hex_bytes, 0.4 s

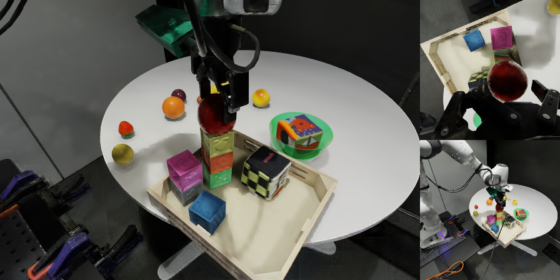R 7 252 374, 0 100 0, -48 0 88, 88. Camera 461, -2 66 75, 100 2 0

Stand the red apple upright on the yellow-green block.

7FC8014E9800800800000
